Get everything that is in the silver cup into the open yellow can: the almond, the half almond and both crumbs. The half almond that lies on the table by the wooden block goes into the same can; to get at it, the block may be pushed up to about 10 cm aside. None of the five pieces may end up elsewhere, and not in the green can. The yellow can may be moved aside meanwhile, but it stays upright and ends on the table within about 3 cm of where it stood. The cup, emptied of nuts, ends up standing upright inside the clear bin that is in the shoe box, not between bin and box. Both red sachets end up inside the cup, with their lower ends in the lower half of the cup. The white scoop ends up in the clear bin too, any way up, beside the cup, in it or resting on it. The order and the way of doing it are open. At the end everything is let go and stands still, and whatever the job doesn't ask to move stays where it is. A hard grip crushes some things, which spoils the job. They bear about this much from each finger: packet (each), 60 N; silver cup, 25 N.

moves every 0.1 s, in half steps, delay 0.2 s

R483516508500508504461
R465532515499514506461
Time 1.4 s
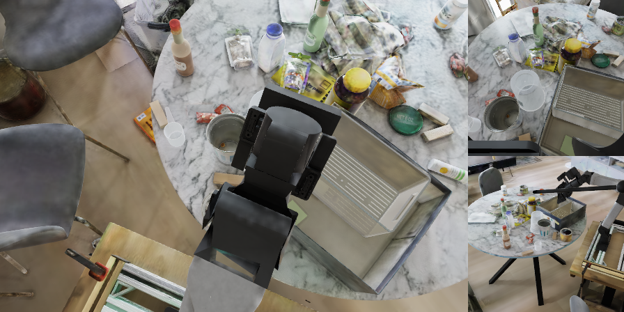C570 R518628298526564572593505463073

R448552523500522511474
R440570522496528514495
R446576520495536515510
R472556514498532510500
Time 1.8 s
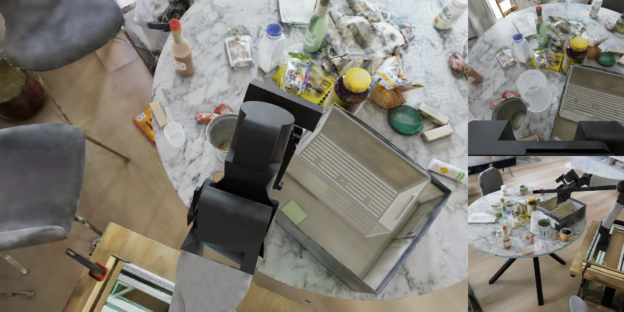C570 R512631301526564572591507460030

R478560516498532510500
R479564517498530510500
R477568518496530509500
R471566516494524508500
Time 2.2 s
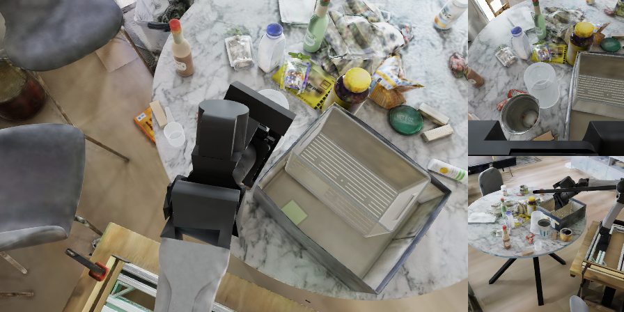C570 R504637304531565569586512450034

R482556512495522507500
R490548509496520505500
R493544506497516503500
R493546506495514502500
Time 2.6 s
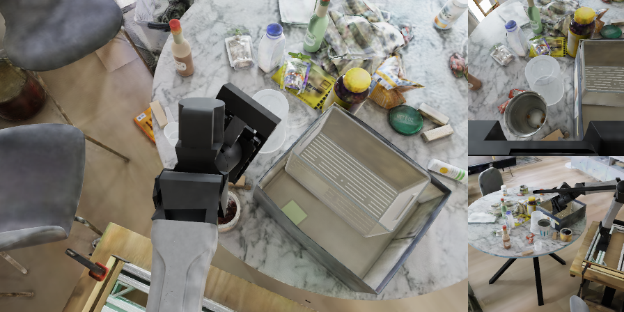C570 R499643307535567566580515442034

R494546504495512502500
R494546504495510502500
R493546501493508501500
R494544499493508501500
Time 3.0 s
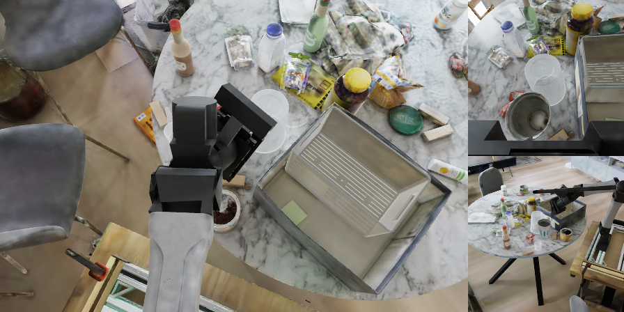C570 R498645309537566565577517439034

R496538498493506501500
R500534496493506501500
R501532494491504500500
R501532494491504500500
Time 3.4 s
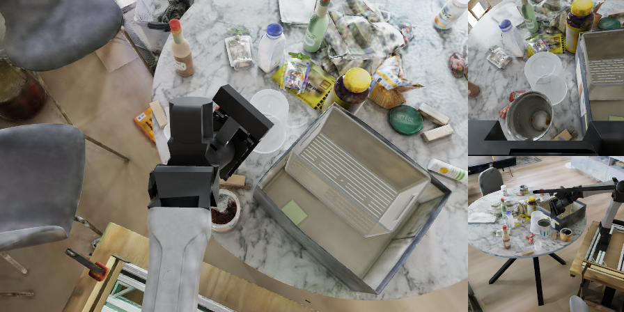C570 R497647310538567564575518437034

R501532494492502499500
R499528493492502499500
R499518493
R499504497
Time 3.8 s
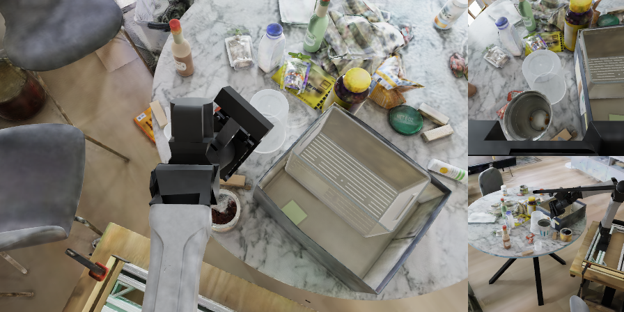C570 R497650310539568563575517436034

hold
hold
R511514509
R521530522
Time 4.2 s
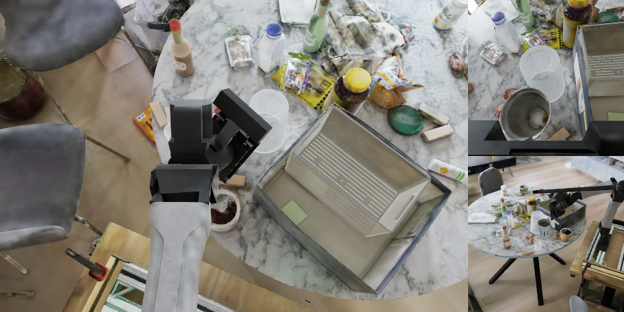C570 R497651309539568561574516435034

R528544532
R532550538
R520530530
R516520533506494501500
R512514532508494501500
